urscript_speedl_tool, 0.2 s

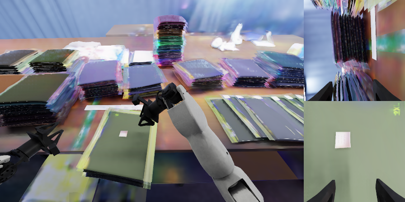R -57 466 369, -64 77 1, 9 6 99, 49. L -447 480 338, 34 17 93, -5 99 -16, 49. Base. Head 0 44. Camera 604, -1 68 73, 100 2 0

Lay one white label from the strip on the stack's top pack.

speedl(in_tool([-0.016, 0.015, -0.025, -0.01, -0.01, 0.01]), a=5) # right
rq_move(114) # right
speedl(in_tool([0.000, 0.000, 0.000, 0.00, 0.00, 0.00]), a=5) # left
rq_move(114) # left
set_base([0.000, 0.000, 0.00])
set_head([0.00, 0.00])
